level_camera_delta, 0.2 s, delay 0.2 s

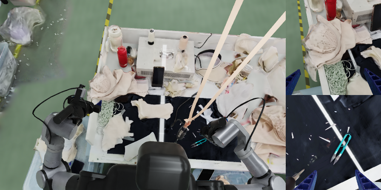R 365 1153 290, 0 97 23, 81 14 -57, 60. L -256 1000 459, 26 59 76, 95 -1 -32, 103. Camera 1307, 1 90 43, 100 -1 0

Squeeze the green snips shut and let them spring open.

R496529503488533503490
